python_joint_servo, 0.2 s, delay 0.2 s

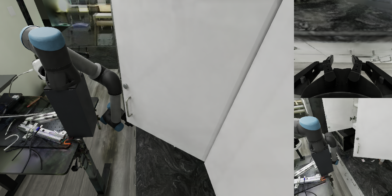R joints -135 48 49 -213 -114 40, 274 329 -66, 56 0 -83, 0 -100 0, 57. Camera 356 -639 1037, 5 77 -64, 100 -7 0
arm.servo_j([-2.352, 0.833, 0.858, -3.711, -1.987, 0.691])
arm.gripper.move(0.057)

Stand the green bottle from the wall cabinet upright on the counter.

arm.servo_j([-2.318, 0.791, 0.941, -3.748, -2.009, 0.721])
arm.gripper.move(0.074)
